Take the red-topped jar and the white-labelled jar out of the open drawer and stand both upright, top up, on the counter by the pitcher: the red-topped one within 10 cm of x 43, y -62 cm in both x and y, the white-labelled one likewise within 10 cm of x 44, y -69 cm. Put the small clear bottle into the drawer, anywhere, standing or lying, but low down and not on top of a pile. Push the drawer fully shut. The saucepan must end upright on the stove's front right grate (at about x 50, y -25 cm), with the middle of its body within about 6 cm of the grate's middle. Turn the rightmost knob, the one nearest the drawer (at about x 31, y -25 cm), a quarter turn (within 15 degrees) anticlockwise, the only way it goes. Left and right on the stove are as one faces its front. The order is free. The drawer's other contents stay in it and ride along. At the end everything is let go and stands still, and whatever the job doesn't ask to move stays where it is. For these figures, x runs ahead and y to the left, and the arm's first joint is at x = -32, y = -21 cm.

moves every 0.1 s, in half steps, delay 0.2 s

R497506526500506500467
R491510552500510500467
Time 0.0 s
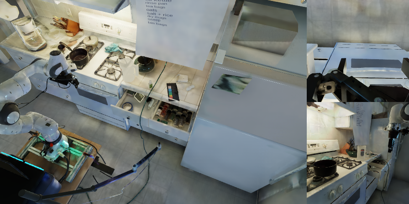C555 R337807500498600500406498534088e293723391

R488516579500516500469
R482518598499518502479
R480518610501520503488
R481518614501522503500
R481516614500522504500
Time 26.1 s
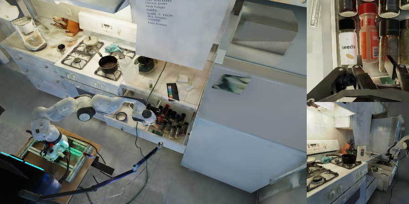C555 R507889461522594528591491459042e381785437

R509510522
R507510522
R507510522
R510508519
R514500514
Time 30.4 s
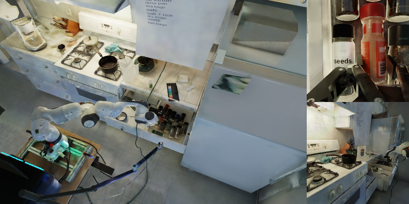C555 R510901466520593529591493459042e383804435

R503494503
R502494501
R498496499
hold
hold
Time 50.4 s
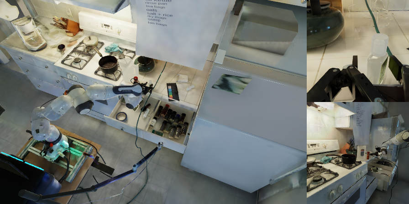C555 R492849543546524586588500453049e375773446

R511496504500502500465
R506496500500500500467
R503496499501500498467
R501496498501500498467
R499496497
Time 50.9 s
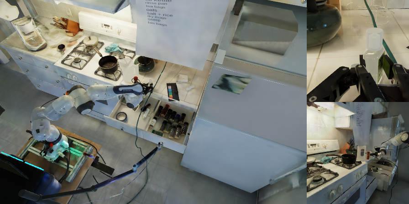C555 R494850544547525585588500452033e375776447

R499496497
R499496497
R499496497
R491472490500500500490
R485448482
R467446462485500507490
R447454442473498515490
R429472428459498523490
R416486422453498527490
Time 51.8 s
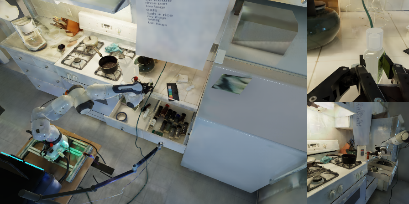C555 R494846542547529584588498452033e373771447

R406498420451498529490
R402506419451498529490
R402514419450498530490
R404518415448500530490
R409526412448502530490
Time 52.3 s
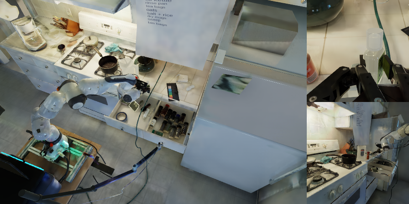C555 R486845531540555574589497454033e366757446

R411530413451502529490
R412540416453502529490
R416548417455500530490
R421556419455500530490
R427560421457500529490
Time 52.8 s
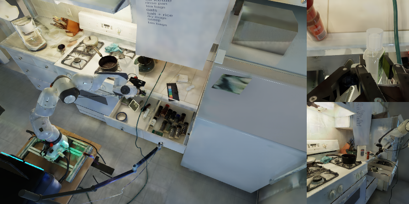C555 R475850518530580552589495455033e358749450

R433566428460500528490
R441570431460500526490
R448576434461500524490
R454580436461500524490
R457582439461500524490
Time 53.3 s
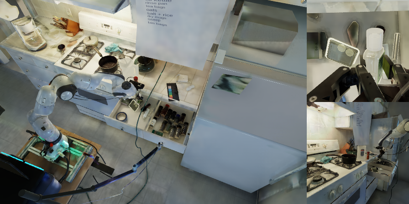C555 R466861506517594528590496457033e354748454

R460582440461500524490
R466580442461500524490
R470578442460500521490
R472578443460500521490
R472578443460500521490
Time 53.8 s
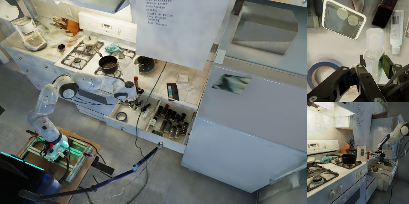C555 R458876495505600505591498458033e355754459

R476578450465500519490
R480578456470502517490
R486578463478502513490
R489572468483502511490
R492554476486500508490
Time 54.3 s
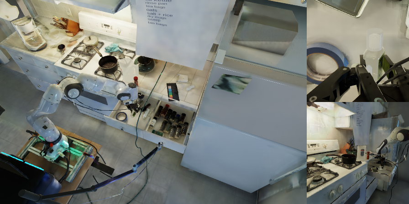C555 R454891486494599484591499459033e358765465

R492544480491500507490
R494536483493500506490
R493532485493502506490
R493528485493502506490
R495522485496502505490
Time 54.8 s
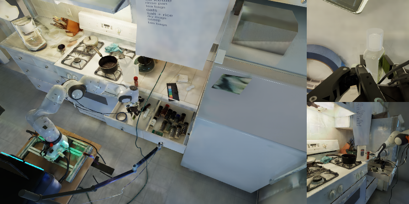C555 R453900484493598480591498459033e360772468

R496520488496502505490
R496518488
R498520489
R496522488
R496522488
